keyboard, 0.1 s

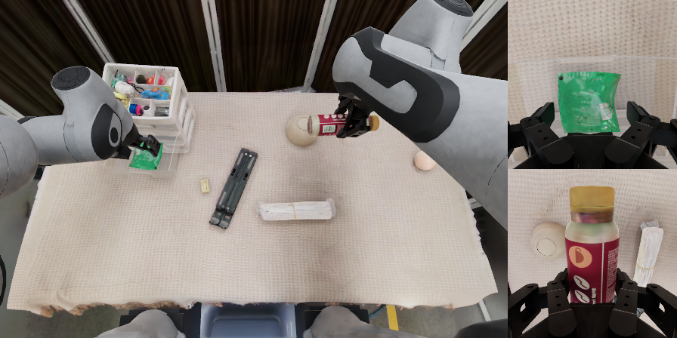R 213 596 362, -20 98 -1, 6 0 -100, 48. L -343 731 350, 0 100 1, -99 0 11, 85. Camera 845, -1 93 37, 100 1 0

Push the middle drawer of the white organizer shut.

R> a7 f4 s2 i3 q3 l4 x39 L> r11 s11
